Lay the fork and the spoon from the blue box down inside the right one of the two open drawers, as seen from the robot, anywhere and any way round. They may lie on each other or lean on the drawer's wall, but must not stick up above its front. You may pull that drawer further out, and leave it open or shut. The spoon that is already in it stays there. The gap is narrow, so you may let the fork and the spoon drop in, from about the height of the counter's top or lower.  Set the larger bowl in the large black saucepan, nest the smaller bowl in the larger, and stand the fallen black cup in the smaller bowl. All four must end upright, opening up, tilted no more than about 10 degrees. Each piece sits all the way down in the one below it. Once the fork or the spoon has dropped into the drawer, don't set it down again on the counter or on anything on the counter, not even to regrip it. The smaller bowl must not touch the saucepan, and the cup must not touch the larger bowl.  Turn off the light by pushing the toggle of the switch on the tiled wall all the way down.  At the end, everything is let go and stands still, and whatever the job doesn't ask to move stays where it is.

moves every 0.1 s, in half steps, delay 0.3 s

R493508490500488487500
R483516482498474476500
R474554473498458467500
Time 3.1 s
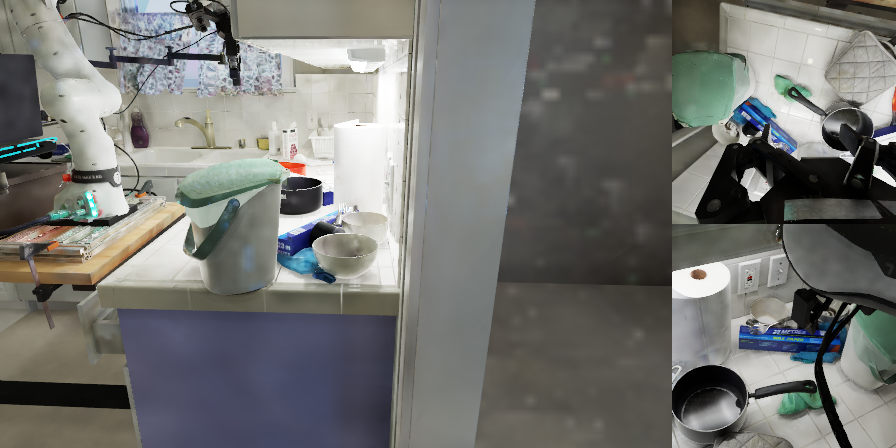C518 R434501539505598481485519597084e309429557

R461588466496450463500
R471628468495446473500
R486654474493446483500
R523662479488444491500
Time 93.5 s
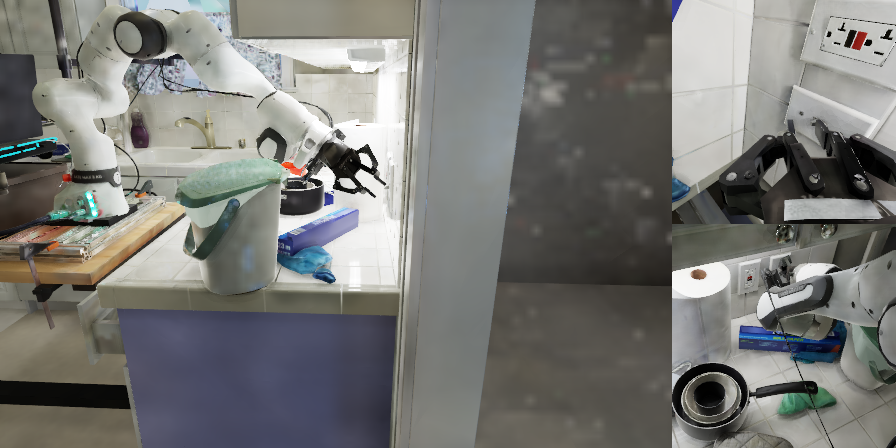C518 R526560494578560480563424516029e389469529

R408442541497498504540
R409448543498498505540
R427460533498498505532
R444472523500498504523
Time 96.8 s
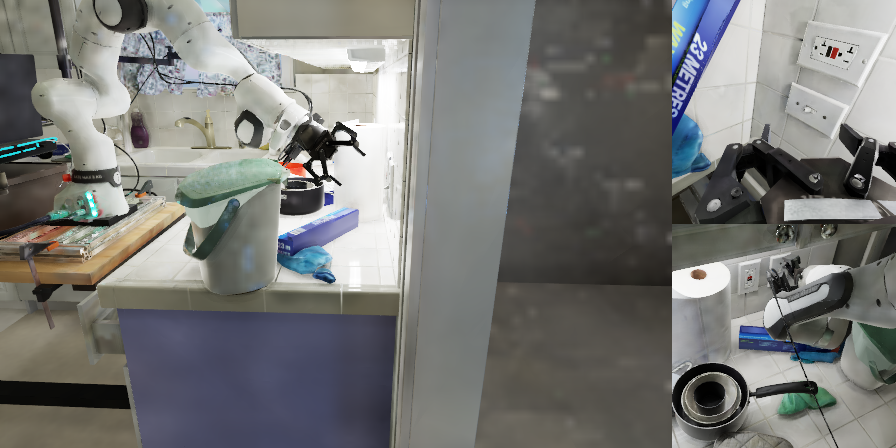C518 R512550499577560479563424516084e379456531

hold
hold
hold
hold
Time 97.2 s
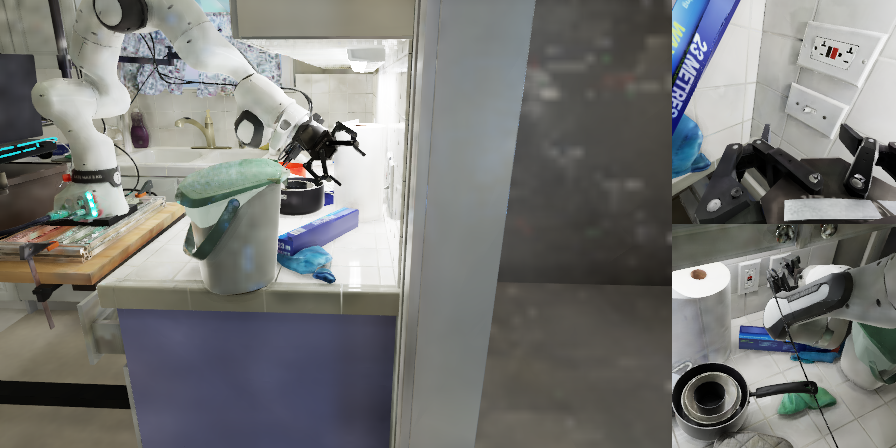C518 R512550499577560479563424516084e379456531

hold
hold
hold
hold
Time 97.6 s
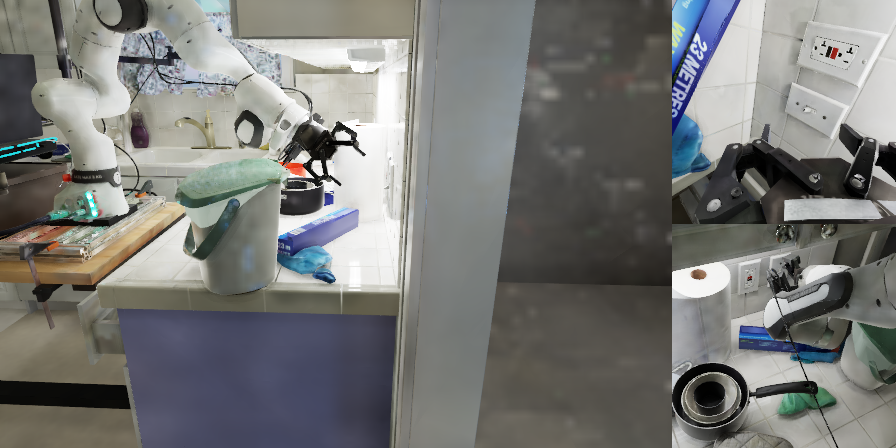C518 R512550499577560479563424516084e379456531

done
